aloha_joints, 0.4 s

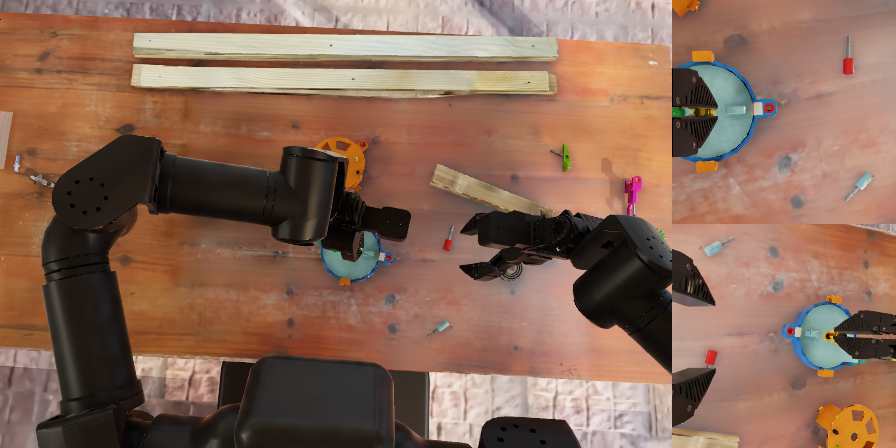R joints -43 -92 49 -134 -35 34 60, 338 -250 129, 0 42 -91, 100 0 0, 59. L joints -103 18 -104 -110 73 65 -22, 338 -46 82, -3 -17 -99, -98 18 0, 7. Camera 141 -22 1122, 22 2 -97, 7 -100 0
[-1.797, 0.318, -1.812, -1.914, 1.267, 1.137, -0.391, 0.06, -0.750, -1.610, 0.852, -2.333, -0.620, 0.599, 1.043, 0.55]

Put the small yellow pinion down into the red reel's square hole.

[-1.770, 0.317, -1.822, -1.903, 1.248, 1.134, -0.381, 0.00, -0.750, -1.610, 0.852, -2.333, -0.620, 0.599, 1.043, 0.56]
